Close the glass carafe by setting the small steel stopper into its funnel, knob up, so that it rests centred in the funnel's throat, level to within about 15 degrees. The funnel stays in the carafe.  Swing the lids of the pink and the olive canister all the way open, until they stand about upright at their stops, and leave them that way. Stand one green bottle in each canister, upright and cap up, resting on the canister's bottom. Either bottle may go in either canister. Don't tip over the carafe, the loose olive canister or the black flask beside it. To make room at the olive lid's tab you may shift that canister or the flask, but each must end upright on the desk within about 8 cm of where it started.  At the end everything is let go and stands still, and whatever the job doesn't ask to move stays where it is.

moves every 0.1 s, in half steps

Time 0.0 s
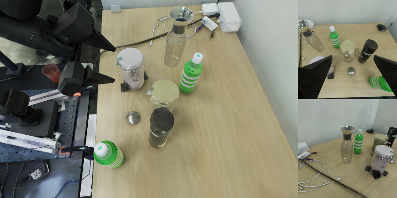C563 R483574308578563504504501400086

R500500500494492499493
R500500500489486498493
R500500500482480495489
R501500502478476493493
R499500503477472494487
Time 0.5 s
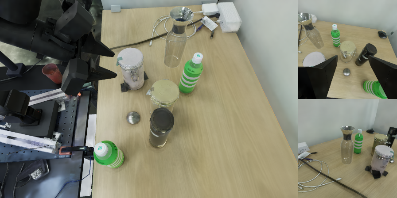C563 R483574308579561508519487403065

R499500503477472494500
R500498500477474491487
R498500501477474491500
R500500500477474491487
R499500503477472491500
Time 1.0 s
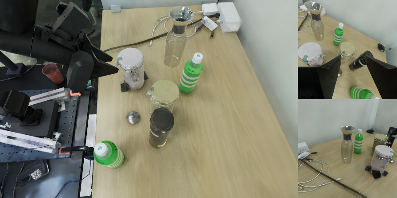C563 R482574308581557515539467414044

R499500503477472491488
R499500503477474491500
R500500500477474491488
R501498502476474489500
R501500502486484493500
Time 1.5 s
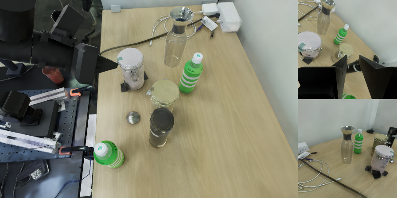C563 R482574308581555522552450431024

R498500501494496499506
R498500501
hold
hold
R501504502499498498500
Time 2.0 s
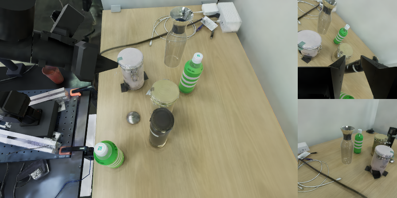C563 R482574308581555522553447434031

R509518506491492497500
R517536515479484494500
R522548526470478491500
R522564533461474488500
R521574539456472484500
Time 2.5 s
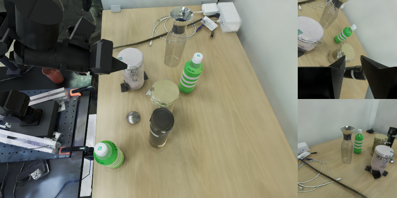C563 R486586314581553524558430458031

R516580542451468484500
R508584548448466484500
R499582546449466481500
R491580544452468482500
R485572539455470482500
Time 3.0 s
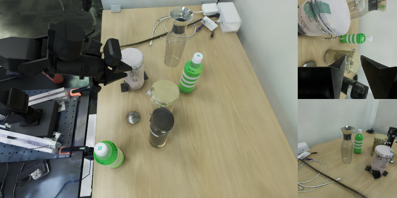C563 R487604323582551526552414503031

R480562535458474484500
R481552525465478487500
R483538518474484491500
R489524512484490494500
R494508506493496497500
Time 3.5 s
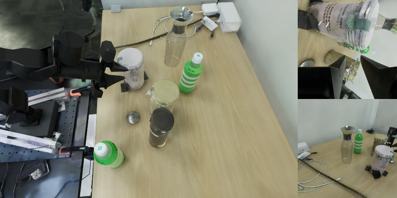C563 R483615329583549527539415534031

hold
hold
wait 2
R507506503
R513510506500498500500
R516510506
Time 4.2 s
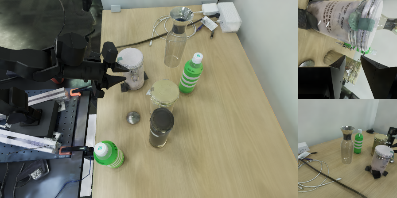C563 R484617330583549527539415535031

R516510506500496500500
R516510509
R516510509500496500500
R509506506
R506500501
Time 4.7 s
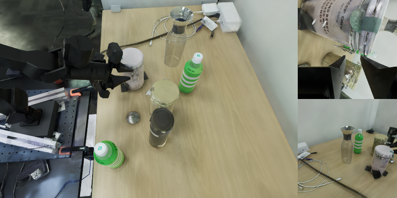C563 R487618331582548529537414536031

R501492502
R499482503
R500472507
R499462510
R498458516
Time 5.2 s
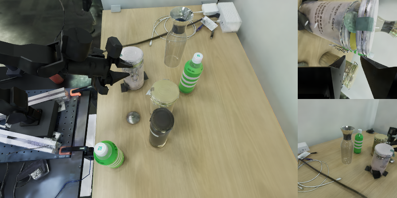C563 R487613333582550530538415537031

R498452518
R497454524
R496456527
R497460531
R496462534
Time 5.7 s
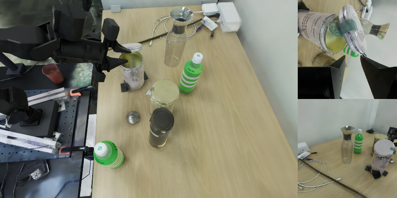C563 R486603339582549530538415537031

R496464537
R494466538
R495470539506502501500
R493474540508504502500
R496482537509506503500
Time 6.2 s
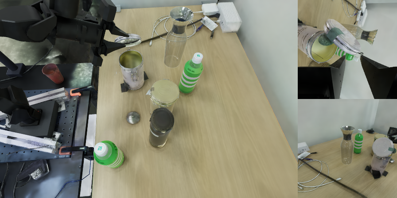C563 R484595349582549530539414533031

R495486532511506505500
R496488527512506504500
R496492519508504502500
R497496521508504502500
R498496526509506503500
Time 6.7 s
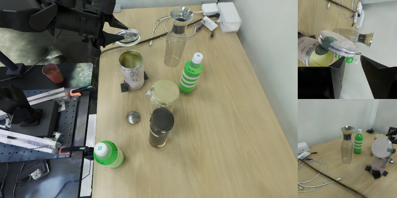C563 R483593355582549530543413525031

R496496529512508504500
R496496522509506503500
R497498521508504502500
R496500527509504503500
R496500529509506503500
